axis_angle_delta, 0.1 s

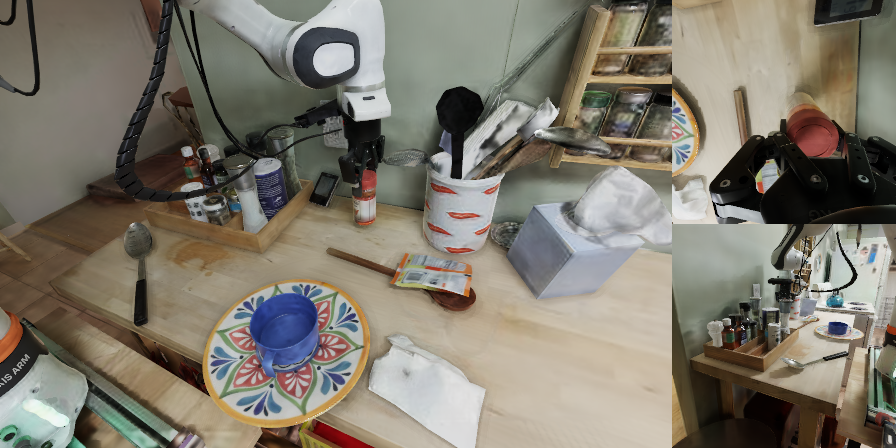R 594 -272 116, 0 0 -100, 99 -12 0, 55. Camera 22 -546 469, 69 43 -58, 48 -87 -8

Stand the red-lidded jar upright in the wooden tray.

position: -0.2 -0.1 0.2; rotation: -0.76 0.39 0.52 0.5; gripper: 1.5
